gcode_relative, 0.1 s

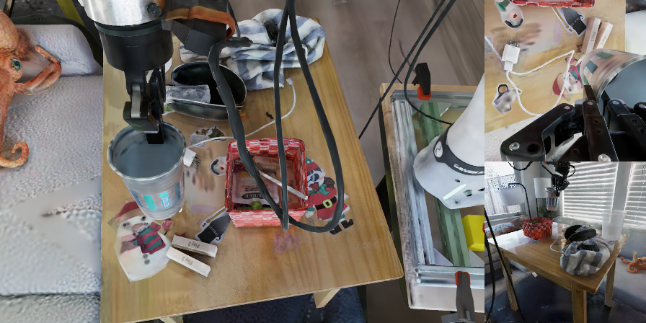R 587 156 217, 0 32 -95, -4 95 32, 8. Camera 452 415 660, 3 -45 -89, -100 -5 -1

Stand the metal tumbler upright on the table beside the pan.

G91 G1 X8.6 Y-11.5 Z-0.4 A-0.8 B-0.2 C0.5 S6.9
